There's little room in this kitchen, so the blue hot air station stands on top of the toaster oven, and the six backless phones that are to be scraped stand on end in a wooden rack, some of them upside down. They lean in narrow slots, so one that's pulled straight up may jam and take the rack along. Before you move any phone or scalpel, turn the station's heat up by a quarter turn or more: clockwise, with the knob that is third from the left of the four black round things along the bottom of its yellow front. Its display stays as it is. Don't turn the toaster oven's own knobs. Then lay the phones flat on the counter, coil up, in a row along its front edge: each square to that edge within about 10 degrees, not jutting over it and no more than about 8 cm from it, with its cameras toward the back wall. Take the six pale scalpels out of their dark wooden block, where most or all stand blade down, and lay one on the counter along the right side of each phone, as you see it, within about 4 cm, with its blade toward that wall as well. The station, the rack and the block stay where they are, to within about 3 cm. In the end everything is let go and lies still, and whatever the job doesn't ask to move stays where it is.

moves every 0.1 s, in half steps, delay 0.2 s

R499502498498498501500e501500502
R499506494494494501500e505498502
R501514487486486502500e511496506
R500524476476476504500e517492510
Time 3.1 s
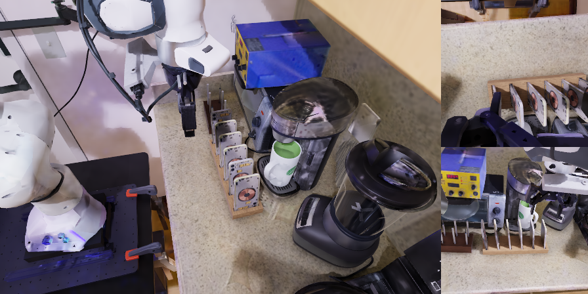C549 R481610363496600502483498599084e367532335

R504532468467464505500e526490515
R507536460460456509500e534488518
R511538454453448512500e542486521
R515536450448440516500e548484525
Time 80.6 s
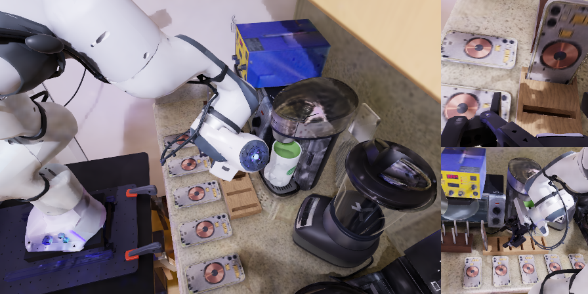C549 R500667402477562575594495533084e436538333

R525506563544510516500
R519504555529506507500
R515494546521502504500e533536479
R516488532515502500500e520522487
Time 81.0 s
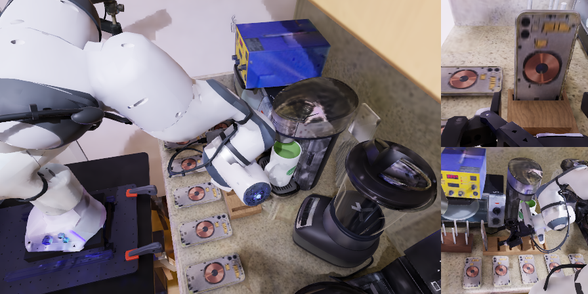C549 R503668407478540589597501524084e447547323

R517486523511502500500
R516488517511504500500
R516490513509504501500
R513492510509502501500
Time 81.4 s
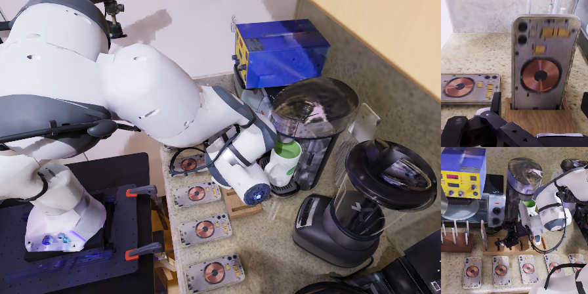C549 R503668410477537590597500525084e450550322

R508494508507502501500
R502496506507500501500
R499498503
hold
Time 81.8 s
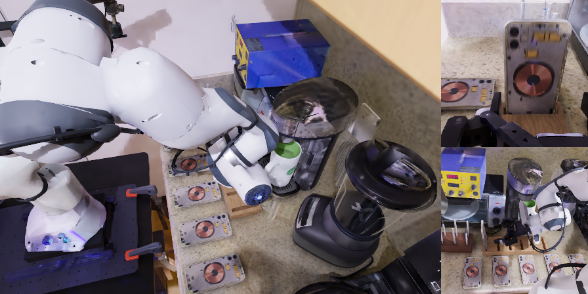C549 R505668411478535591597500523084e451551322

hold
hold
hold
hold
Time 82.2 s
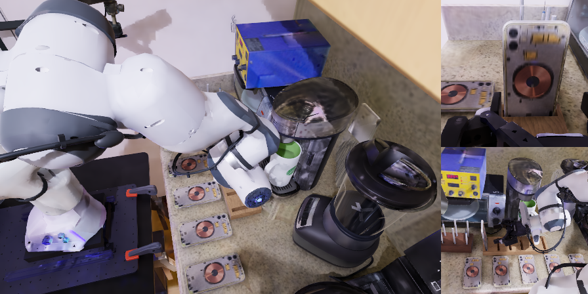C549 R505668412478532592597500523084e452552321

R491504510
R485508522
R481514532
R479520537
R481526537
R484528533
R489528529493502499500
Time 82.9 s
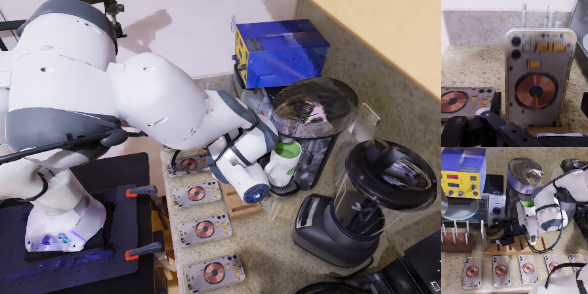C549 R503667416477530593597500524084e452553321

R491526524493502499500
R495524518495502498500
R495520513495502498500
R497518508
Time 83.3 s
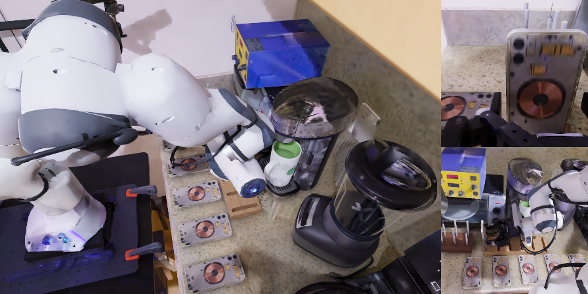C549 R502669420477530592597500524084e454554323

R497518503495502498500
R499518503493502499500
R499516503493502499500
R496514502
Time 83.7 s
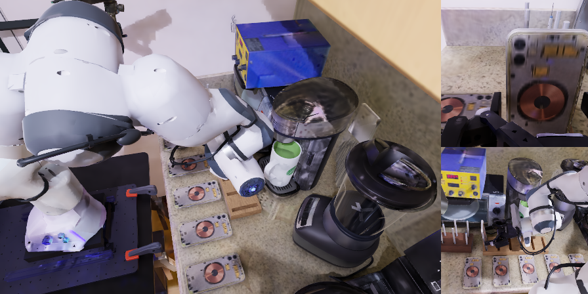C549 R502669421477530592597499524084e454554323

R496508502
R496504500
hold
hold
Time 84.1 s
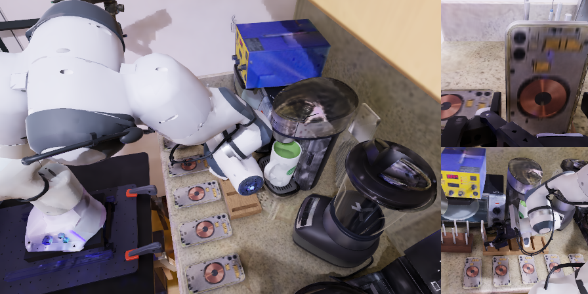C549 R502671422478533592597500524084e455554324

R501498497502500499460
R503498497503500501460
R503498497504500500460
R502498495505500502460
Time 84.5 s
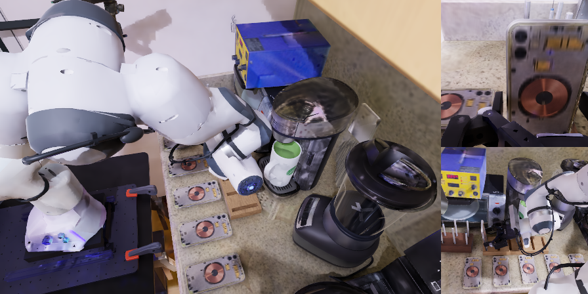C549 R501671422478533592597500523081e455554324

R502496495510500502460
R501494493512500503460
R501486493515500504490
R501480493515500504490
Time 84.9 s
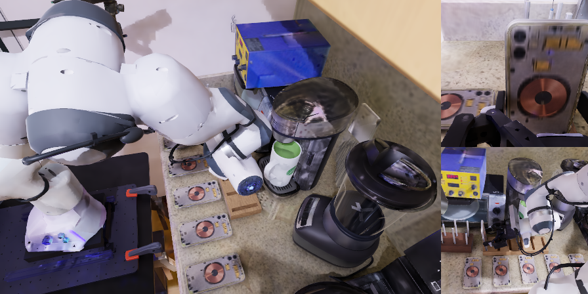C549 R501671422478533592597499523076e455554324

R502468495515500504490
R505456496515498504490
R505440496514498503490
R506428498512498502490
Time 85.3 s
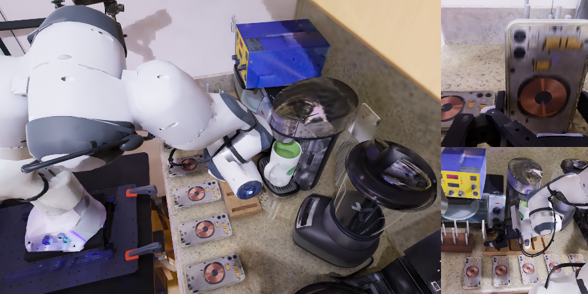C549 R501671421478529593597500523076e455555322

R500432489500492480490
R494438481491484458490
R485452470480474433490
R476468460472466416490
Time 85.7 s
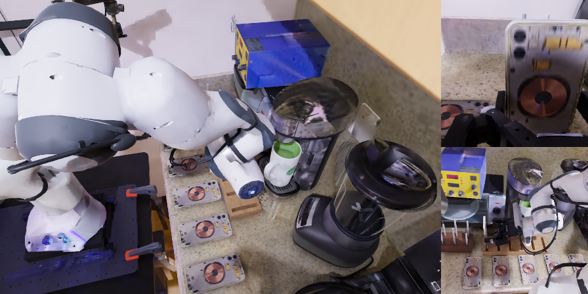C549 R503665421479527594597494524076e452553322

R470484452467456408490
R468494446464450407490
R468500446465442408490
R468504446466436410490
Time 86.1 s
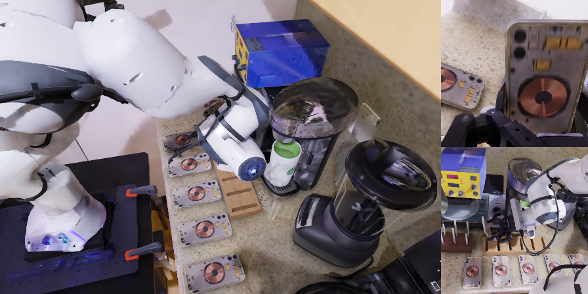C549 R502661418480545587582460540076e443543328

R470508450466430412490
R469510454467424414490
R468512461469418418490
R468512466470414421490
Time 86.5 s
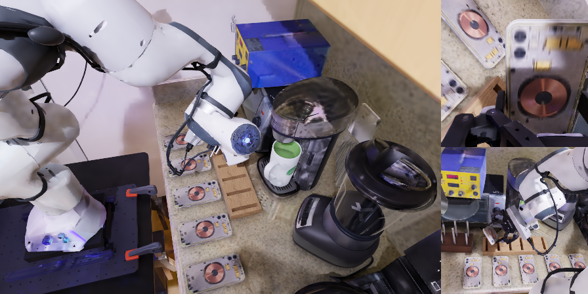C549 R498662412481566572540438567076e432535336

R468514472470410426490
R468514477472406429490
R466516486471400434490
R466516493473396438490
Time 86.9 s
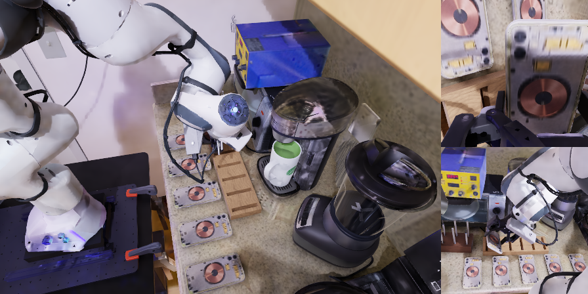C549 R493665409484582555483443580076e424531343

R464516502475392443490
R464516511477390447490
R461516521479386452490
R461516530479384457490
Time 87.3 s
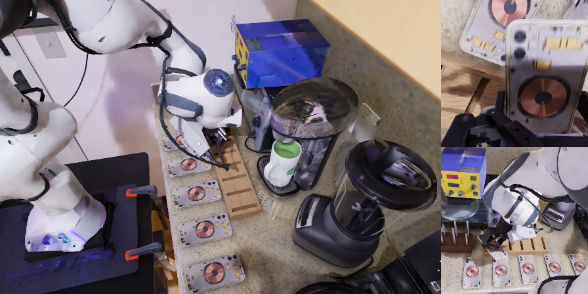C549 R486669409486592537429465561076e419530348

R461516541481382460490
R460518550485380465490
R460518563489378470490
R458520575492376477490
